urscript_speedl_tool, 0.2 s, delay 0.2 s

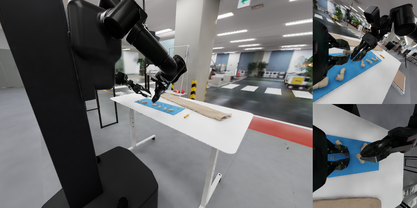R -22 340 1025, -38 87 33, 65 0 76, 12. L -60 283 1056, 88 42 -21, -47 79 -39, 15. Camera 361, 0 33 94, 100 0 0

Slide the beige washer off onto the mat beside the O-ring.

speedl(in_tool([0.014, -0.001, -0.043, 0.00, 0.00, -0.02]), a=5) # right
rq_move(182) # right
speedl(in_tool([0.019, 0.006, -0.019, -0.49, -0.31, -0.68]), a=5) # left
rq_move(255) # left
